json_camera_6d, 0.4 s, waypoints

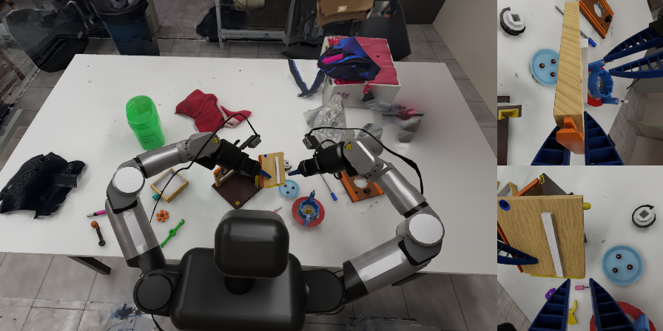R 165 33 1024, -58 25 77, 78 -11 62, 22. L 66 42 1029, 76 41 50, 52 6 -85, 12. Camera 1051, 0 -55 -83
{"right": {"position": [0.165, 0.033, 1.024], "rotation": [-0.238, -0.962, 0.132, 0.776, -0.107, 0.622], "gripper": 0.022}, "left": {"position": [0.066, 0.042, 1.029], "rotation": [0.379, -0.909, 0.172, 0.522, 0.056, -0.851], "gripper": 0.012}}

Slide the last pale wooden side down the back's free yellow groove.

{"right": {"position": [0.165, 0.033, 1.024], "rotation": [-0.239, -0.962, 0.131, 0.776, -0.108, 0.622], "gripper": 0.023}, "left": {"position": [0.031, 0.000, 1.010], "rotation": [0.573, -0.795, -0.201, 0.369, 0.469, -0.803], "gripper": 0.000}}
